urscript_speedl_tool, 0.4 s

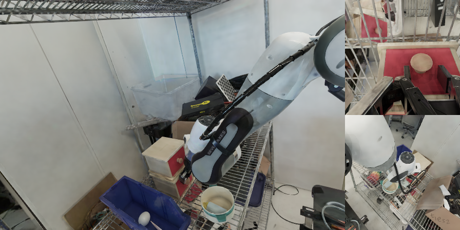R -76 544 598, -40 87 28, -58 0 -81, 44. Camera 615, -9 36 93, 97 25 0

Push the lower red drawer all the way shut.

speedl(in_tool([0.056, 0.005, -0.094, 0.00, 0.02, 0.00]), a=5)
rq_move(105)
